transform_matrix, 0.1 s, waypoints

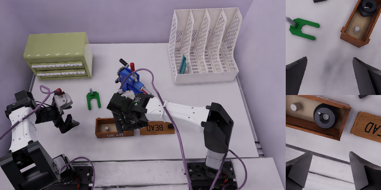R 166 39 115, 28 17 -95, 29 -95 -8, 73. L 225 280 136, 42 -74 -53, -87 -49 -1, 86. Camera -165 16 952, 51 -4 -86, -4 -100 2
right matrix: 0.915 0.292 0.278 0.166 0.253 -0.953 0.165 0.039 0.313 -0.081 -0.946 0.115; gripper: 0.073
left matrix: 0.251 -0.873 0.419 0.225 -0.465 -0.488 -0.739 0.280 0.849 -0.009 -0.528 0.136; gripper: 0.086

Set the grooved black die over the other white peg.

right matrix: 0.747 0.422 0.514 0.169 0.296 -0.903 0.311 0.013 0.596 -0.080 -0.799 0.141; gripper: 0.074
left matrix: 0.250 -0.875 0.415 0.225 -0.461 -0.484 -0.744 0.280 0.852 -0.006 -0.524 0.136
